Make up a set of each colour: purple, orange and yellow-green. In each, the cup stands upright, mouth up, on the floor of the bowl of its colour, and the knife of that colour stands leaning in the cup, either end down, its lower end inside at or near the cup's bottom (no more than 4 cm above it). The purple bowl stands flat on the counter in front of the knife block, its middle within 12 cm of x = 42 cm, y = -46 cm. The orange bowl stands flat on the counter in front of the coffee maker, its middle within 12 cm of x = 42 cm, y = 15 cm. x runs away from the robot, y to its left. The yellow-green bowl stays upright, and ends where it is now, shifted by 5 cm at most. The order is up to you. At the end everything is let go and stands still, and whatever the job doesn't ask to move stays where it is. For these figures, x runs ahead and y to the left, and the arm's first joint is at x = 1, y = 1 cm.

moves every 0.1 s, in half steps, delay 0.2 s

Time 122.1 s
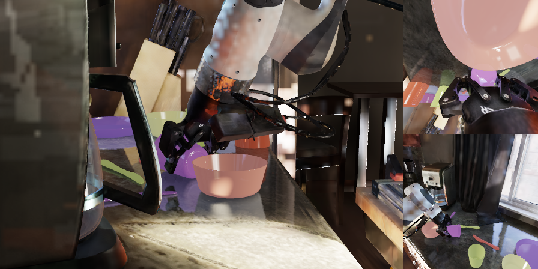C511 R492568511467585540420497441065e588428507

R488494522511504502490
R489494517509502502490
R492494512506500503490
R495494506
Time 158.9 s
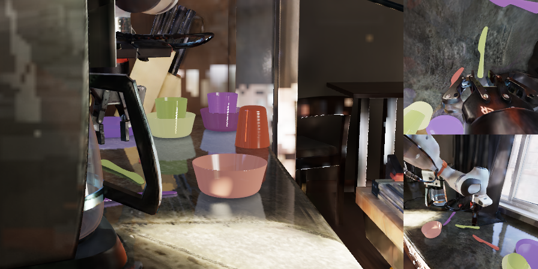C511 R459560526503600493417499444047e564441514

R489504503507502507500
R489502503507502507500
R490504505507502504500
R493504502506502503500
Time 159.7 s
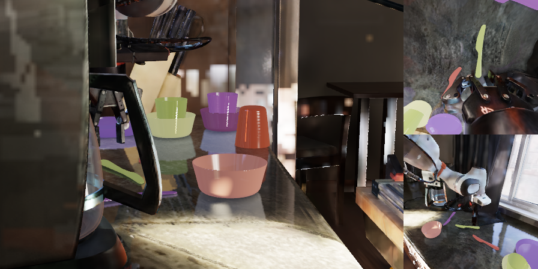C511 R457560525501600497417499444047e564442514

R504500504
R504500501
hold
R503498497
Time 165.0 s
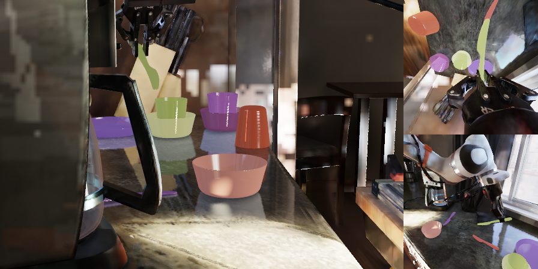C511 R469520578490588547405506469019e586429516

R536462585542522511490
R538466589543522510490
R539470590546524509490
R538478589546526507490
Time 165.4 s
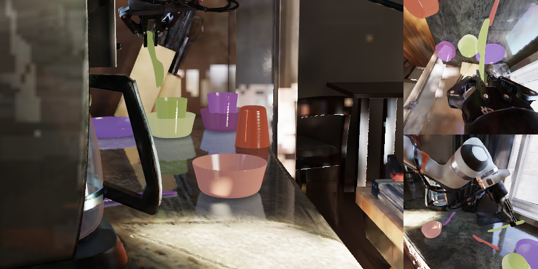C511 R473515592491576565402506480019e587429516

R532484581541524505490
R524488566537520504490
R518488557533518503490
R512486549530516503490
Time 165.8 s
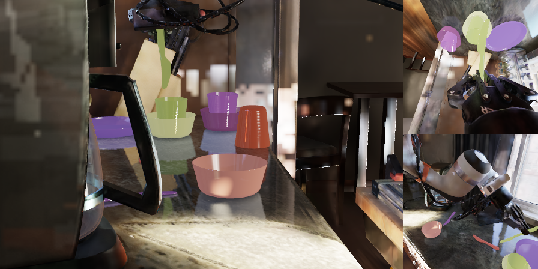C511 R478514604497562579401506492019e585430517

R509482544526514502490
R503480532520510502490
R501480528517508502490
R503480527517508502490
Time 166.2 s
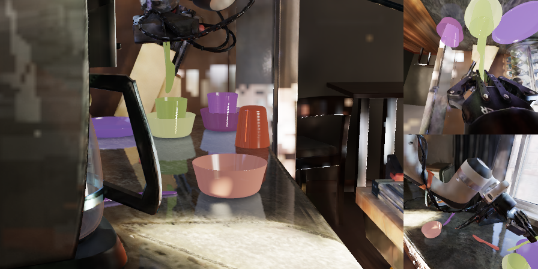C511 R480515610502553584400506499019e581431517

R504480528518508501490
R504482528518508501490
R503484527518508501490
R500484524517506502490
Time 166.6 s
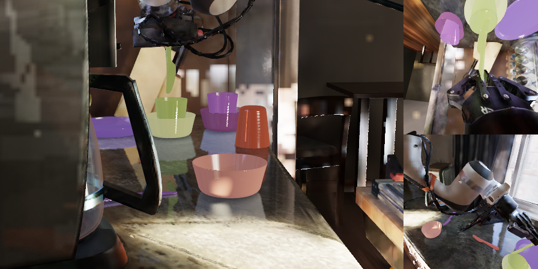C511 R481515613505549587400506502019e579432518

R499482518514504502490
R498480514511504500490
R499478510510504501490
R498478509508502500490
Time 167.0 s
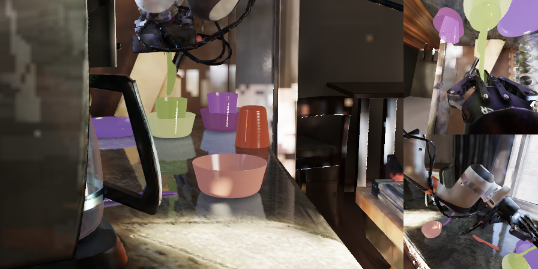C511 R481516615506546589400505504019e578433518

R499480507508502500490
R500480508508502500490
R499484507507502501490
R499490504
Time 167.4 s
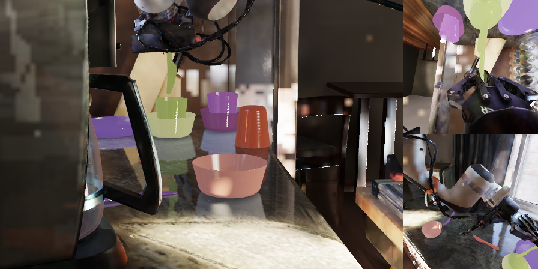C511 R481514615507544589400505505019e577433518

R499496501
hold
hold
hold
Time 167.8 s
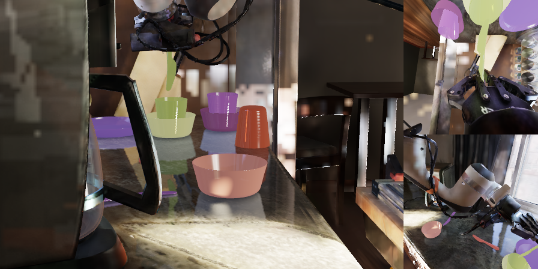C511 R481513616507542590400505506019e577433518

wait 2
R503530497
R503560494
R505584491
R505574491
R504570493
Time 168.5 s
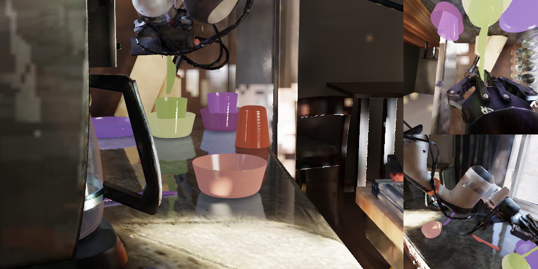C511 R481518616508542591400505507019e575435518

R501562496
R501558496496496504490
R501546496496496504490
R501542496494496503490
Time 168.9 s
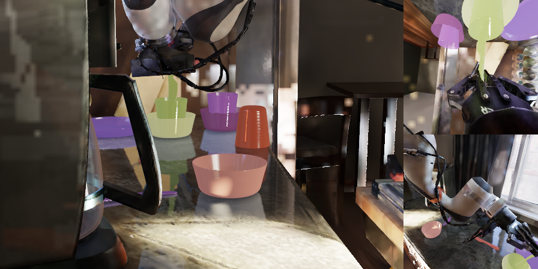C511 R482527615509540591400505508019e570437518

R500538497494496503490
R498536496494496503490
R498536496494496503490
R500534497493496502490
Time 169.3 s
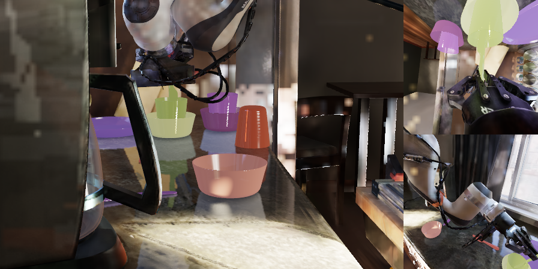C511 R482531615509540591400505508019e568439518

R498534496493494502490
R497532497493494502490
R499530499494496503490
R499524499494496503490
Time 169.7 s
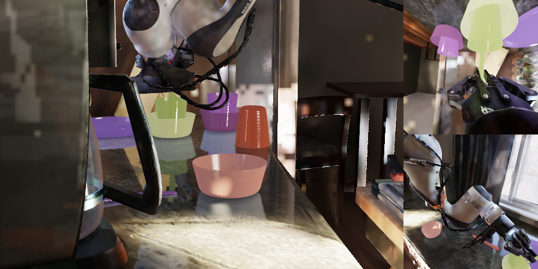C511 R482535615509540591400505508019e567440518

R499518499494496503490
R499514499493496502490
R499512499493496502490
R499512499493496502527
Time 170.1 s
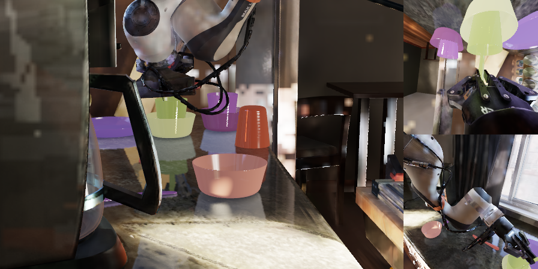C511 R482536615509540591400505508019e566441518

R500510500494496503527
R504506501496498502527
R507504501497498500517
R507500501499500499507
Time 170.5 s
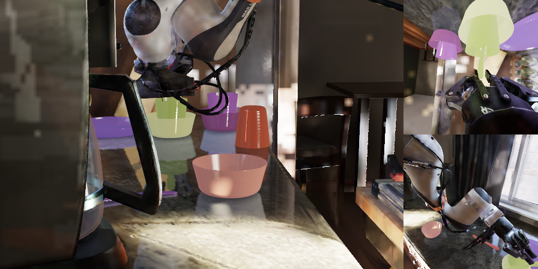C511 R481538615507542591400504506038e566441518

R506498500
R503496497
R503496497
R503496497
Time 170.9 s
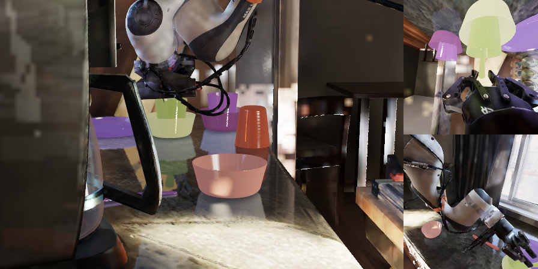C511 R481538615507542590400504506046e566440519

R503496497
R503496497
R501496499
hold
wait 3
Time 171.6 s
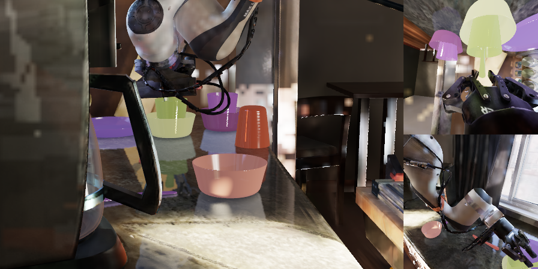C511 R482538615507542590400504506046e566440519

hold
R498488485
R497474468
R513466444499500501540
R534462428496502502540
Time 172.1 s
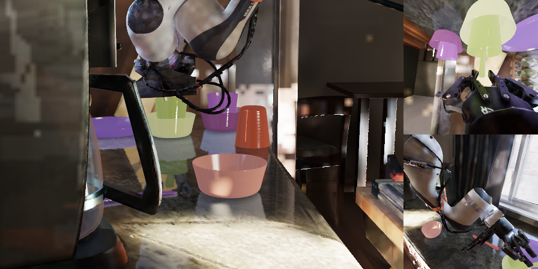C511 R481537614506542590400504505046e568439518

R549466426494504500540
R569478428490506502530
R585490431487508502521
R596498434487510502512
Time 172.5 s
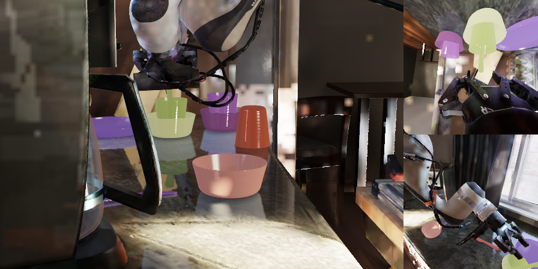C511 R483532605504544590400503503078e574435516

R601502435487510502500
R601504432487510505500
R601504432487510505500
R601506432489510506500
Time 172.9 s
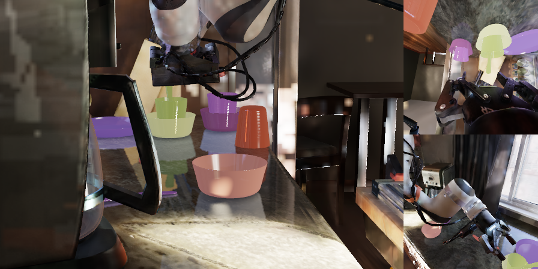C511 R495533596505550587400504503089e585429515

R599508434489510506500
R596508434489512506500
R596512434488512508500
R594514437488512508500
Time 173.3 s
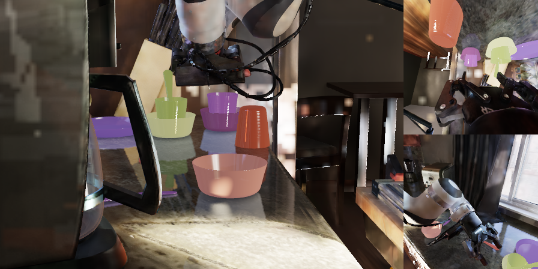C511 R507536587505555583400503504089e596426514

R585516443490510507500
R569512455492510506500
R556512462493510507500
R546514471495510506500
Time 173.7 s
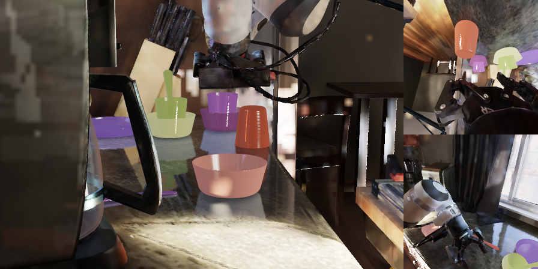C511 R518539579505560580400502505089e606424514

R537514474495510506500
R532514477495510506500
R523514481495508506500
R518514484495508506500
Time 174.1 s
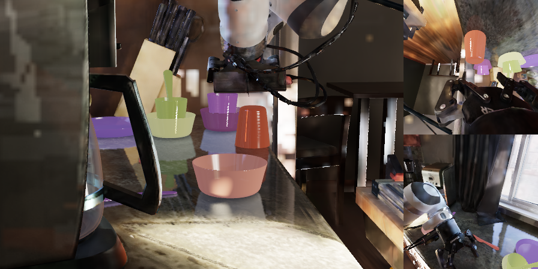C511 R524542576506561579400501506089e610423514

R512514487495508506500
R509514487495508506500
R508514488495508506500
R507512490495508506500
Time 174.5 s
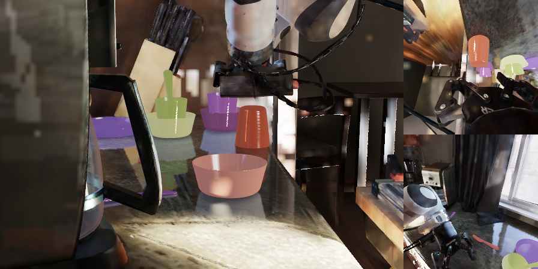C511 R527544574506562578400501507089e611423514

R504508490496508507500
R501504493497508506500
R500502494497506506500
R498500496497506506500
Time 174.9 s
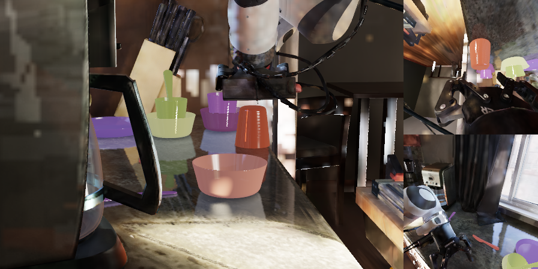C511 R528546574506563577400500507089e611423514

R498500496497506506500
R497498497497506506500
R497498497499506504500
hold
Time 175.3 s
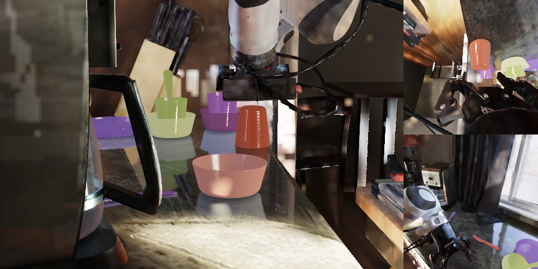C511 R528546573506563577400499508089e612423514

hold
hold
R496498502
hold
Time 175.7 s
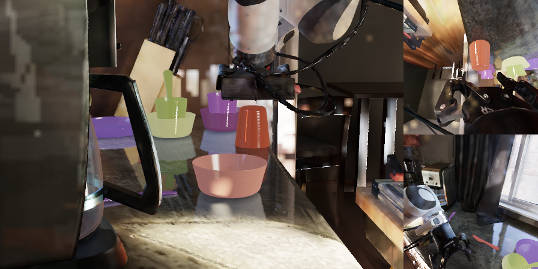C511 R528546573506564576401498510089e612423514

hold
hold
hold
hold
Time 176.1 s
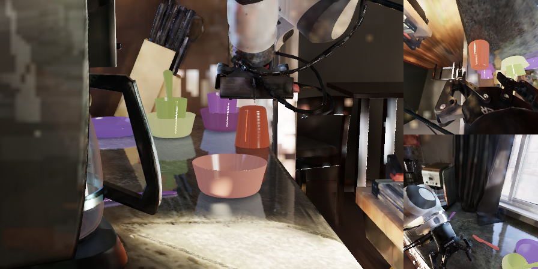C511 R528546573506564576401498510089e610423514

R502528515
R501554528
R502570537
R498576544
R495574547
R492570547
R493552537
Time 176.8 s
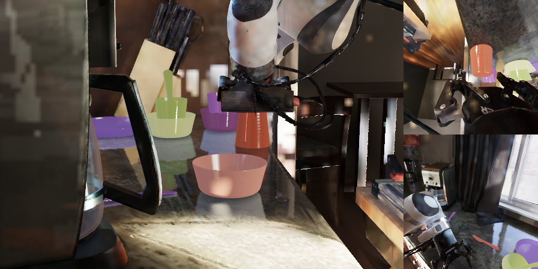C511 R529554576508564576401499512089e603424514

R491534527
R491520519
R492510514
R493508513
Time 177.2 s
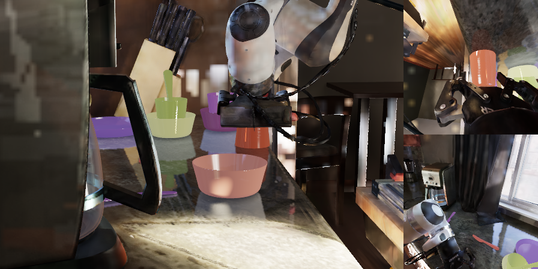C511 R529560579509564577401499512089e596425515

R495508512
R498508511499496501460
R499506507499498501460
R500504503499498501460
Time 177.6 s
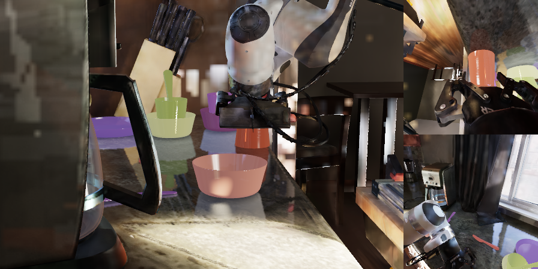C511 R528560580507564577401498511086e596426515

R500502500500500500460
R500500497500500500460
R500500497500500500460
R500500497500500500460
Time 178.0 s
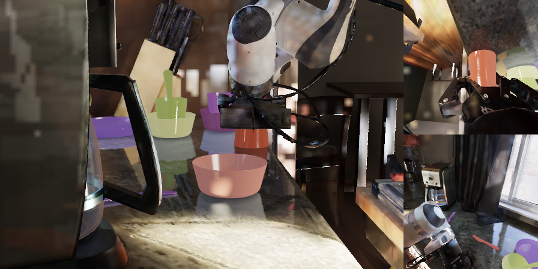C511 R528561581507564577401498510066e595426515

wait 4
R500486497494500500490
R500472494489500500490
R497462489473500503490
R498452485456500503490
R499448480446500505490
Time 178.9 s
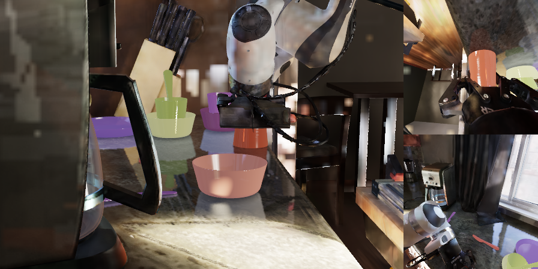C511 R527560580506567574401498510066e598425516

R499448477442500507490
R499456469442498507490
R496464461442498507490
R494474456442496507490
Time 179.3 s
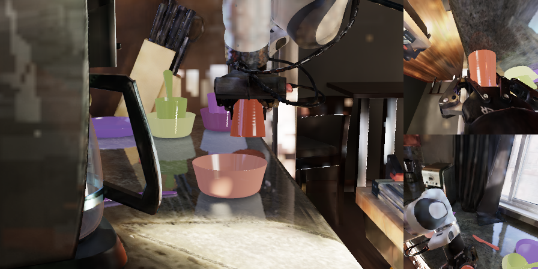C511 R526555578505584554401498512066e607424517

R490480452442496507490
R487486450441496505490
R486488447439494507490
R484492447439494507490
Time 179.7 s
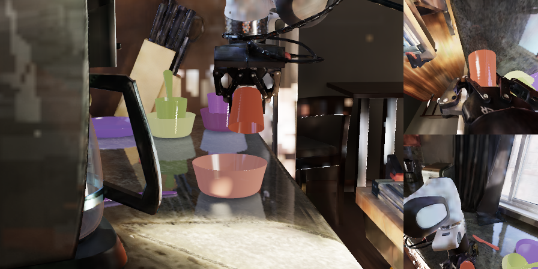C511 R524553572502596528401498514066e614424519

R486496447441494505490
R491500445439496504490
R491504445439494501490
R489510447439494501490
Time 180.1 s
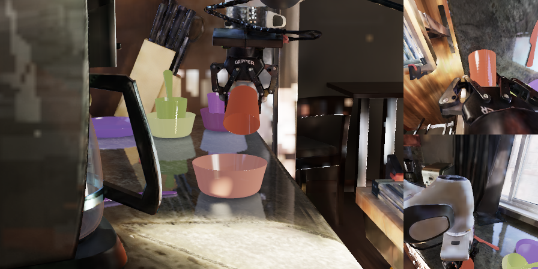C511 R522553567496600500401496514066e614424521

R485514448439494501490
R484518453439494501490
R481520455439492501490
R480522463439492504490
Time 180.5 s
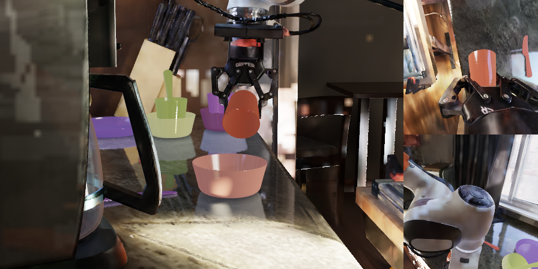C511 R521556561493595471401497515066e606425522

R477526468441492505490
R478526474445492504490
R479528481448494504490
R480526484459494503490
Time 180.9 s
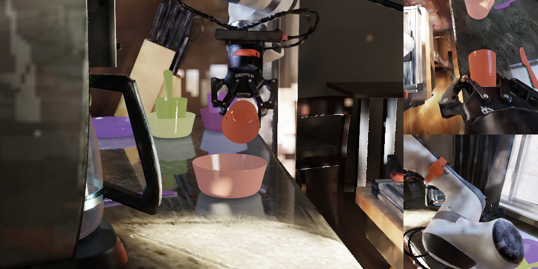C511 R521559556491583445401499515066e589429521

R480522484469494504490
R478516483476494505490
R478506480479496505490
R478502480480498506490
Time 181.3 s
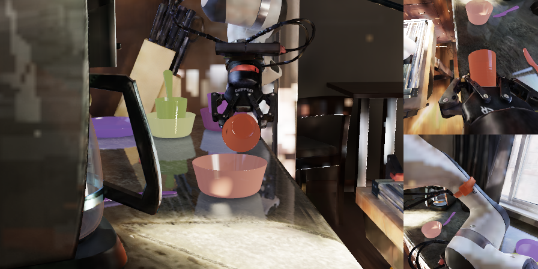C511 R521565556493575435401502513066e574436521

R479500481480498506490
R479498481483498506490
R481498482486498506490
R481496482487498505490
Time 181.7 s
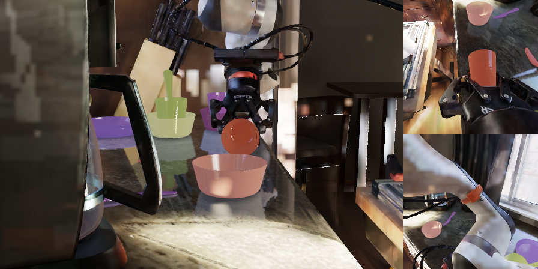C511 R520567556492572431401502513066e570439522

R482496481489500506490
R482496481490500505490
R482494481490500505490
R485494484492498503490
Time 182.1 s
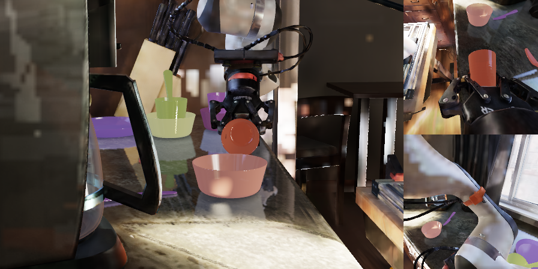C511 R520567556492571430401501513066e568440523

R490494491494498503523
R494494495496500502523
R499494499499500501523
R500494500499500501515
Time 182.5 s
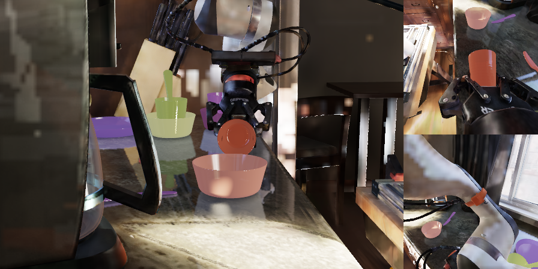C511 R518567554492569428401501512074e567441523

R500494500499500501506
R500494500
R500496500
hold
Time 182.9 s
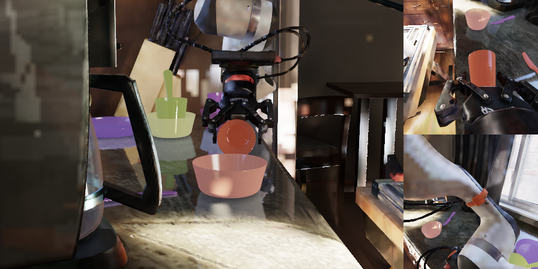C511 R518567554491568427401500512089e567441524

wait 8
R502478504
R502460510503500500500
R503452508518500498500
R507452507532502494500
R508464500548502492500
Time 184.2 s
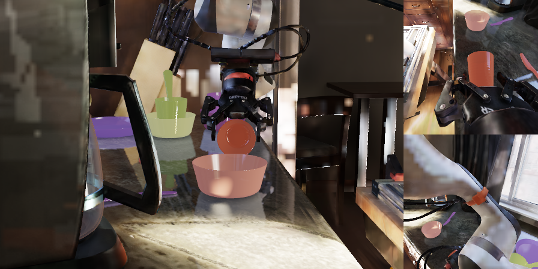C511 R517564555491568428401499511089e570439523

R508476486556502492500
R512484475558502493500
R513490471556502495500
R513490471555504499500
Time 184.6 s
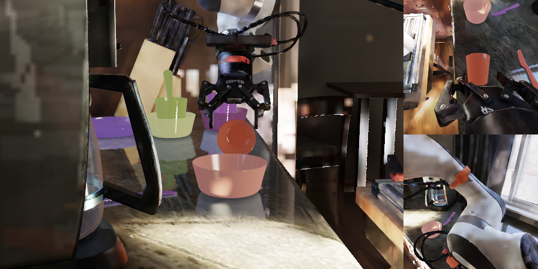C511 R516560557496585448401501510089e583431520

R512492473554504501500
R507490471554502503500
R503490470554502503500
R502490472554500503500
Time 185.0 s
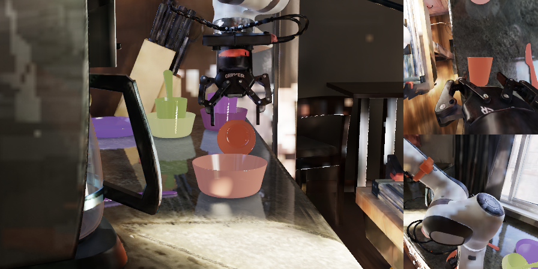C511 R518559556500597475401503511089e599426520

R500492476554500503500
R502494480554500503500
R502496483555500502500
R502496483555500502500
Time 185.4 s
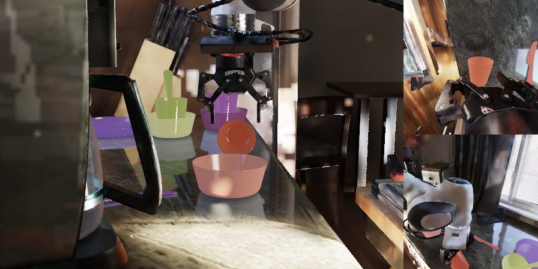C511 R518558553503600504401502512089e608424520

R499498483555498502500
R502498483551498501500
R505498486548498498500
R507498490544498497500
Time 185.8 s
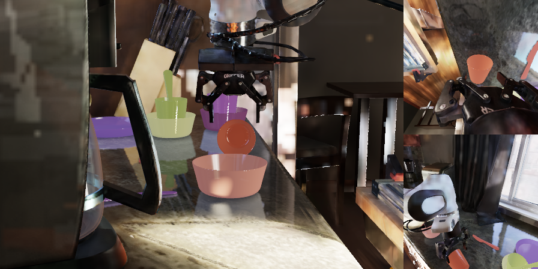C511 R517556552503595532401499512089e609424517

R505500494539498496500
R504506496527498495500
R503510497517498496500
R500510500508496497500
